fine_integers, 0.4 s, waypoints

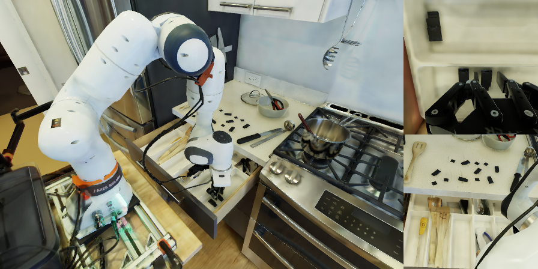R 361 -199 -138, 0 0 -100, 100 -1 0, 38. Camera -77 -525 638, 56 55 -62, 69 -72 -1
36125,-19934,-13780,22355,22049,48,3786

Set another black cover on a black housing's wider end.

36534,-18494,-2822,22328,22114,12,3810
